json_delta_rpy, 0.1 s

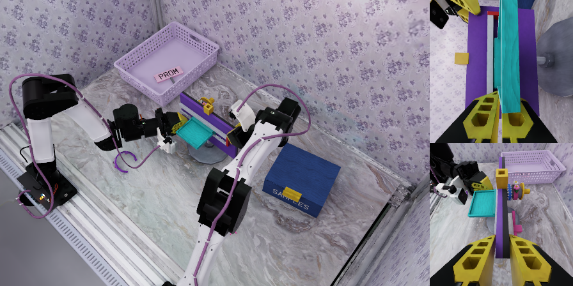R 443 -89 176, -1 78 -62, 100 0 -1, 18. L 399 81 126, 87 -49 -9, -10 1 -100, 0. Camera -68 -481 1057, 42 38 -82, 67 -74 -1

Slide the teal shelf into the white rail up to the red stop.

{"left": {"position": {"x": -0.3, "y": -7.4, "z": 0.3}, "rotation": {"roll": 0.0, "pitch": 0.0, "yaw": -0.1}}}
